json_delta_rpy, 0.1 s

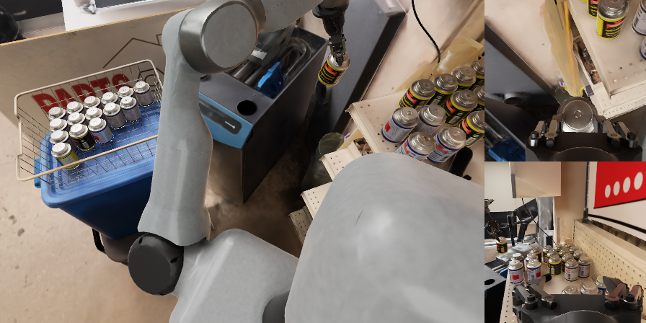R 293 -581 290, 85 45 -27, 48 -88 1, 89. L 681 116 123, 26 -29 -92, -89 -44 -11, 45. Camera -32 55 714, 42 22 -88, 46 -89 0

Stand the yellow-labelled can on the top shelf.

{"left": {"position": {"x": -3.8, "y": -26.8, "z": 0.5}, "rotation": {"roll": -1.2, "pitch": 0.5, "yaw": -2.1}, "grip": 0.00}}
